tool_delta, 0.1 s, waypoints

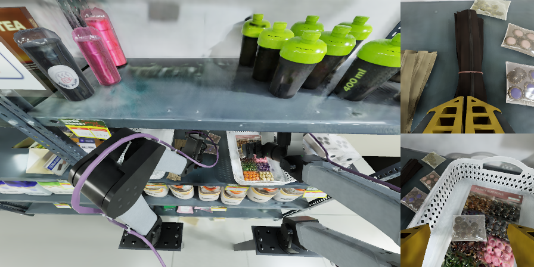R 232 483 362, -26 60 76, 95 2 30, 85. L -40 575 392, 5 66 75, 100 0 -6, 0. Camera 603, -1 75 66, 100 1 0

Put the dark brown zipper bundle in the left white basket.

R500500500499500500499 L483498502501498502500
